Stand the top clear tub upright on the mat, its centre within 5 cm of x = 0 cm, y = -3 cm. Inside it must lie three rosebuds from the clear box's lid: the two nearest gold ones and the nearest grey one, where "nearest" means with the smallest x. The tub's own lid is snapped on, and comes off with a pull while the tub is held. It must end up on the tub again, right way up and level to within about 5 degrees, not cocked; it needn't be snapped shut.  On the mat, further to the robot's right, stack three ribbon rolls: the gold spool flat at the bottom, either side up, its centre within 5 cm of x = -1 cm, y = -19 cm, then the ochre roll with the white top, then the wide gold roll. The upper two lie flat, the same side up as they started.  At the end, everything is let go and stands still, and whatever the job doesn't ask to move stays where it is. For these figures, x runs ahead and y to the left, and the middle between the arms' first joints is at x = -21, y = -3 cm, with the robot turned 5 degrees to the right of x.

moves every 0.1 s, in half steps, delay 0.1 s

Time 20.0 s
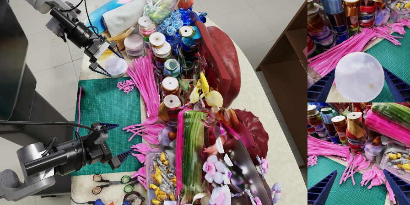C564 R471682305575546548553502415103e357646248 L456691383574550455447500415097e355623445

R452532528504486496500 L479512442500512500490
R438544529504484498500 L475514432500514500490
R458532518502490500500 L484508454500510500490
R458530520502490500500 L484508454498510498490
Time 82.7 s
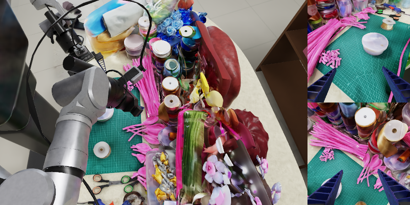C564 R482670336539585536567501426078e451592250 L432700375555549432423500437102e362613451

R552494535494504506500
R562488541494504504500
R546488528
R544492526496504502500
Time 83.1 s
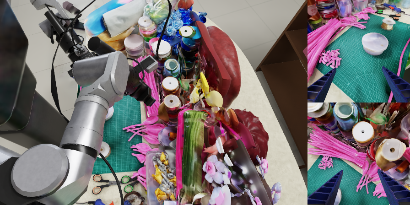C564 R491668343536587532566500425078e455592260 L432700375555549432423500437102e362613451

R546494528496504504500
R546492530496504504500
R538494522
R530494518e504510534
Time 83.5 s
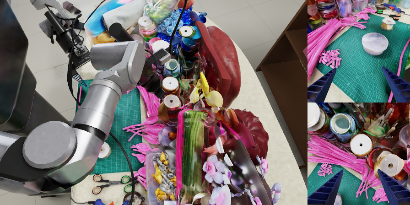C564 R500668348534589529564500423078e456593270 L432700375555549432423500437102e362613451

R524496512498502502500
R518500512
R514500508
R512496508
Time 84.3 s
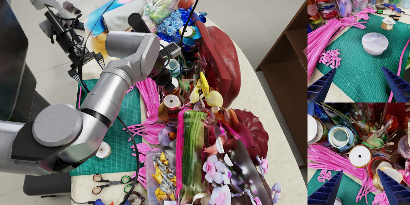C564 R506667353533590527564500423078e457594278 L432700375555549432423500437102e362613451

R504496504
hold
hold
hold
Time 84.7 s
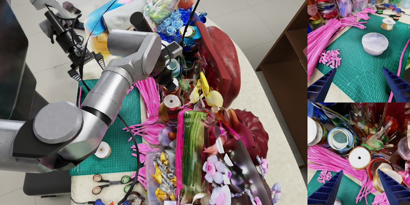C564 R507667353533590527563500423078e457594280 L432700375555549432423500437102e362613451

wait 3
R504514504
R510528508
R512538508
R514544506
R512542506
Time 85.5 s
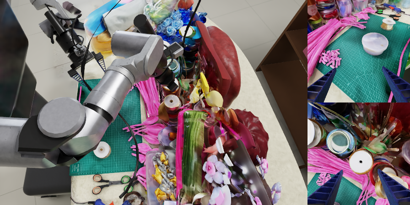C564 R509671356533590528564500423078e456597283 L432700375555549432423500437102e362613451

R512542504
R510536502
R508530502
R506520500
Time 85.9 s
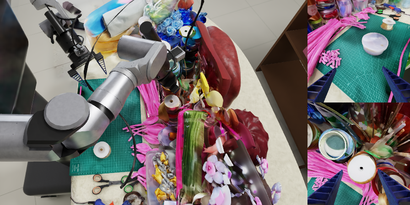C564 R511678358533590528564500423078e456600287 L432700375555549432423500437102e362613451

R504514498
R502510496498502500460
R500508498498502500460
R500504498498500500460
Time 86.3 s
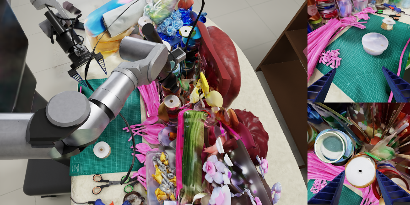C564 R512680358533590527563500423065e455601288 L432700375555549432423500437102e362613451

R498504496500500500460
R498506496500500500460
R500506496498500500460
R492488490
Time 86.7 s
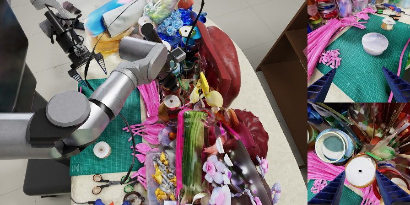C564 R512680358533590527563500423064e455601288 L432700375555549432423500437102e362613451

R484472484
R484462484
R484458490
R490472496
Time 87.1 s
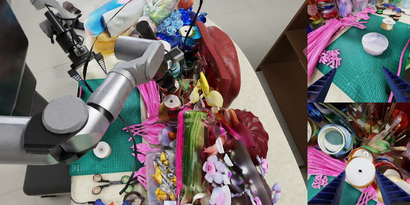C564 R509675354533591525563499422064e456599284 L432700375555549432423500437102e362613451

R496486502e500504492
R498496502e500508496
R498500504
R498498504
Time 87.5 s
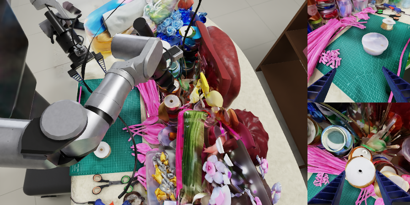C564 R509673354533591526563499422064e456598282 L432700375555549432423500437102e362613451

hold
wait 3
R480496498
R460492494
R442492487
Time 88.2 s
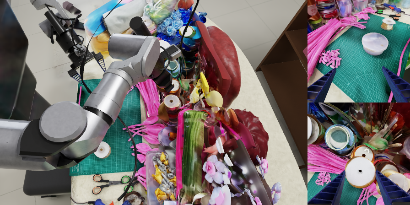C564 R506672354533590526563500422064e457598280 L432700375555549432423500437102e362613451

R432494481
R432498479
R436508471
R440518461e492520450
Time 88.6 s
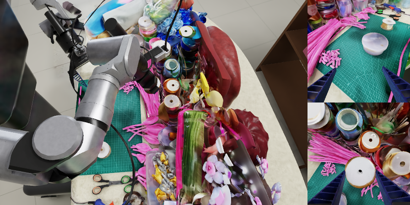C564 R493670351534590527563500422064e456596272 L432700375555549432423500437102e362613451

R440522455e491524448
R460512476
R468514474
R462522460
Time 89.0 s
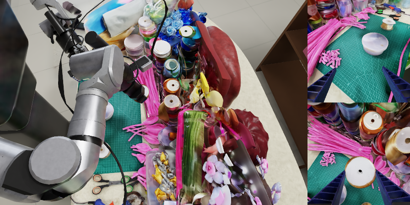C564 R484673344533590526563499422064e455599264 L432700375555549432423500437102e362613451

R450532450
R466522468
R466522468
R460524460
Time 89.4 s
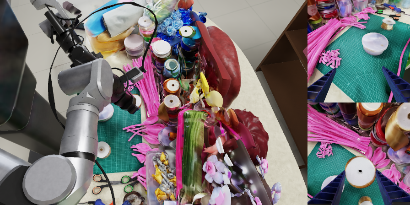C564 R477677336534590526563499422064e453601256 L432700375555549432423500437102e362613451

R446532449
R464520470e482520468
R466522468e480522468
R460524460
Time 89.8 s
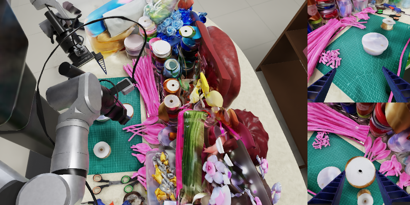C564 R469682328533591526563499423064e449604248 L432700375555549432423500437102e362613451

R448530449
R464520470
R466520470
R460524460
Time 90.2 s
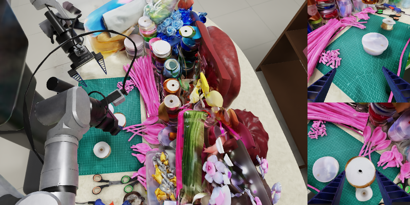C564 R462686321534590526563499423064e444606241 L432700375555549432423500437102e362613451

R445534447
R464520468
R464520468
R458524460
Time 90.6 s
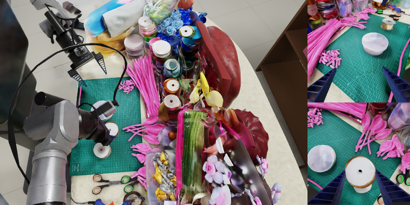C564 R455690313534590526563499423064e439608234 L432700375555549432423500437102e362613451

R445532447e448514451
R464520468e464512470
R468526474
R472532474
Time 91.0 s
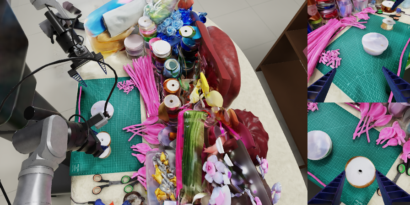C564 R447695305534590526563499422064e431610227 L432700375555549432423500437102e362613451

R466534470
R478532482
R488532490
R490530490
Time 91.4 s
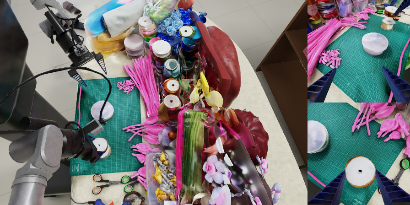C564 R443701301534590527563499423064e427612224 L432700375555549432423500437102e362613451

R492522494
R494518496
R496518500
R498518500
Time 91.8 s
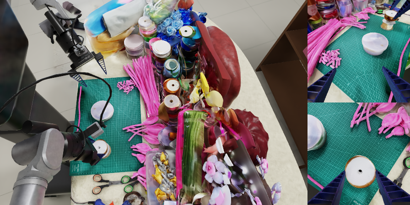C564 R442705300534590526563499422064e426614224 L432700375555549432423500437102e362613451

R496516498
R496514498
R496510498
R498510498
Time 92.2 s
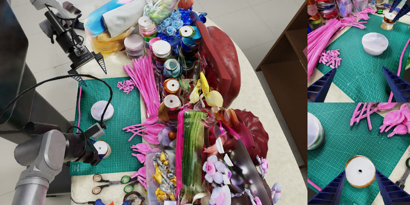C564 R442708300534590526563499422064e425615225 L432700375555549432423500437102e362613451

R498510498
R496508500500500502519
R496504500500500502519
R498502498500500500515
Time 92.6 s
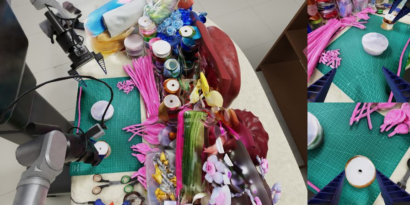C564 R442709300533591526563500422072e425616225 L432700375555549432423500437102e362613451

hold
hold
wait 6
R498482500 L516492492502498500500
R498464498 L532484484
